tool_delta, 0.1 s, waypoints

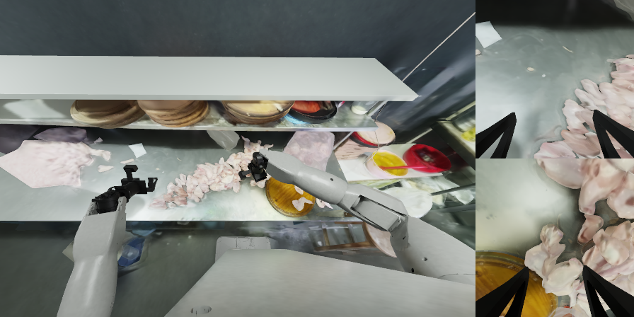R 108 721 319, -1 100 0, -38 -1 93, 62. L -460 639 261, -1 71 71, 100 1 0, 89. Base. Head 0 58. Camera 822, 1 85 52, 100 -1 0

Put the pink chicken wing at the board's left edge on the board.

R495497512501499501499 L500500500501500500500
